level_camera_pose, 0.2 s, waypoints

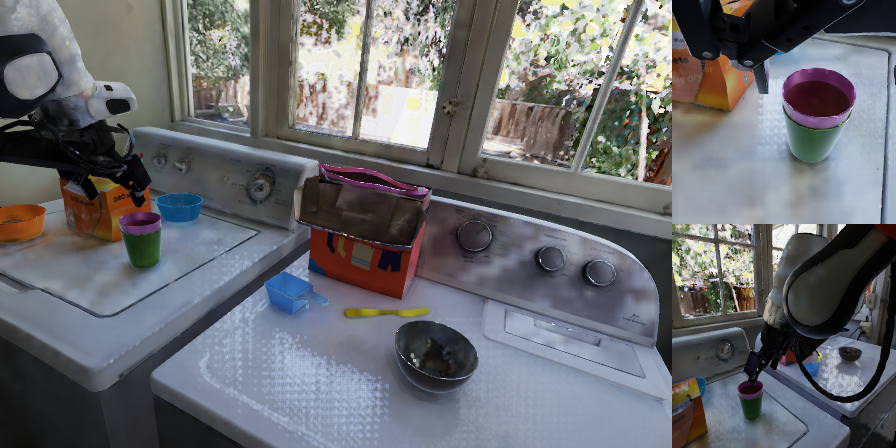R -378 259 622, 5 93 37, 99 0 -13, 85. Camera 424, 4 39 92, 100 -10 0
R406565405505593537599500487085

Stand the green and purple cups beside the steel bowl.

R406574409505593537599500488085
